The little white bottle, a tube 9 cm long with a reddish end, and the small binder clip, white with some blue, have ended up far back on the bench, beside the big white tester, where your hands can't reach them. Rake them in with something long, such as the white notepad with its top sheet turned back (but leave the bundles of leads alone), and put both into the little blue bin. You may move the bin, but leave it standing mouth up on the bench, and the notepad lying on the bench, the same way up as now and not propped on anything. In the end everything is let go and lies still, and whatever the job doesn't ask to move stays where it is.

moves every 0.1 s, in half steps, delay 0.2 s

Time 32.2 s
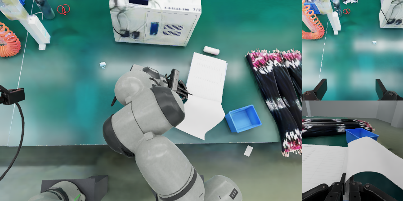C572 R575746328592532476478492403010e505625273 L409639295499587550600500503088e431596145

R494544498500500496490
R496532498
R498520498
R500504500500502500527
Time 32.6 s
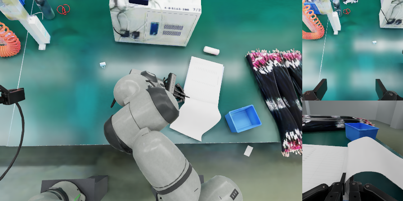C572 R574755328592530476478492403010e504632275 L409639295499587550600500503088e431596145

R500500500500502502527
R500502500500500500527
R498502500500500500517e492504495
R498502498498500500507
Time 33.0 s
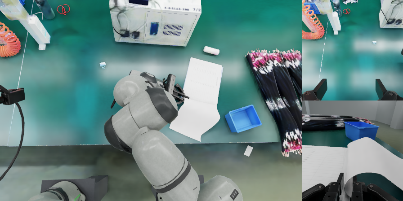C572 R574755328592531476477493403030e504634275 L409639295499587550600500503088e431596145

hold
R482496505
R465488511
R447478512
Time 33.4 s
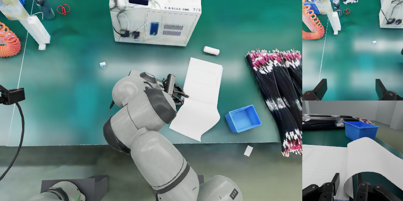C572 R573755328592531476477492403037e503634274 L409639295499587550600500503088e431596145

R443472510
R451452510
R457432509
R466426505
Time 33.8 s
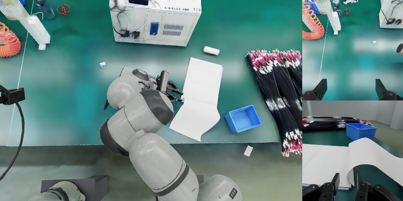C572 R563749331592530476478492403037e501631272 L409639295499587550600500503088e431596145

R476436502
R494472496
R500494498
R504502498
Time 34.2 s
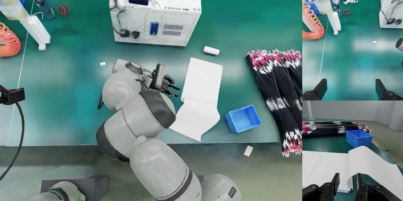C572 R557737333592531476477492403037e501625270 L409639295499587550600500503088e431596145

hold
hold
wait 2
R477498510494488506521
R455498519489478513521
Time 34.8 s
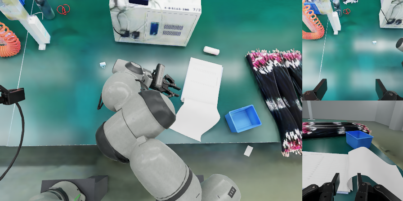C572 R558737332592531476477492403037e500623269 L409639295499587550600500503088e431596145

R437494521487472517519
R441494519485472515508
R446498522485472517500
R446500522485472517500
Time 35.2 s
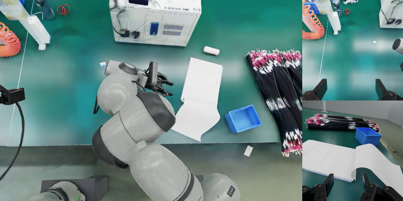C572 R546736337592539490497481402058e500619266 L409639295499587550600500503088e431596145

R444498524485472517500
R442498523487472515500
R442500523487472515500
R442500523485472517500
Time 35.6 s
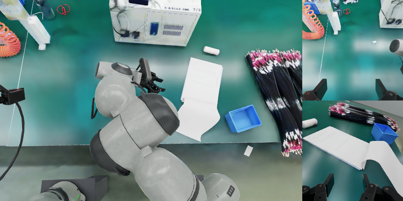C572 R534736343587549504520472406058e501612263 L409639295499587550600500503088e431596145

R444500524485472517500
R444500526485472517500
R444504524485472517500
R442504523485474517500
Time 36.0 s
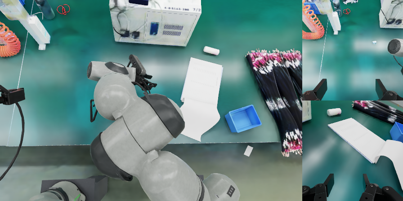C572 R521736348578561516543466417058e503608261 L409639295499587550600500503088e431596145

R444502524485474515500
R444502526485472515500
R440504527485472517500
R442504527485474517500
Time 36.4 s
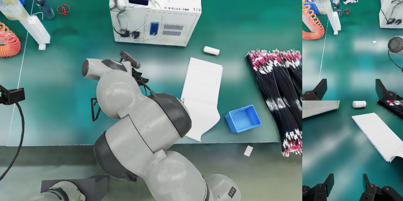C572 R508737353566571524563464432058e506605262 L409639295499587550600500503088e431596145

R442504527485474517500
R440506527485474517500
R440506525485474517500
R440506527485474515500
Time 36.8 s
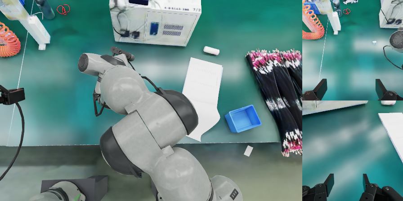C572 R496738359551581528580466450058e509605264 L409639295499587550600500503088e431596145

R440508527483474515500
R440510527483474517500
R440508529485474517500
R440508529485474517500
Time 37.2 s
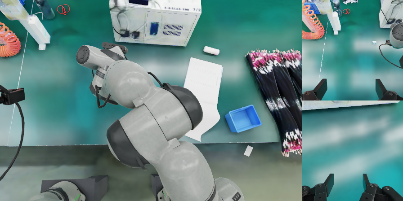C572 R483739364536589527591472471057e512607268 L409639295499587550600500503088e431596145

R438510527485476515500
R438510527483476517500
R440510529483474515500
R440508529483474515500
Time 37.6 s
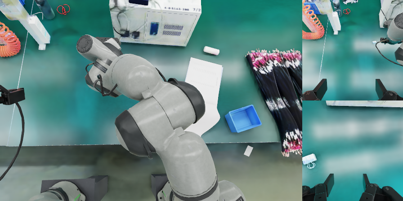C572 R470740370521595524598481492057e516612274 L409639295499587550600500503088e431596145

R463506519491486509500
R467506513493488509500
R467504511491486509500
R461504519491486513500
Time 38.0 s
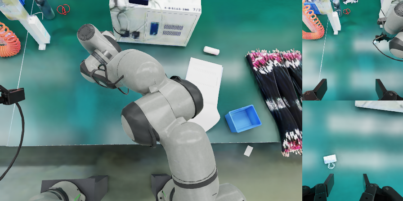C572 R462741373511598519599488508057e518620279 L409639295499587550600500503088e431596145

R481506515492492507500
R483504507494492504500
R478502506494492504500
R479500510494494506500
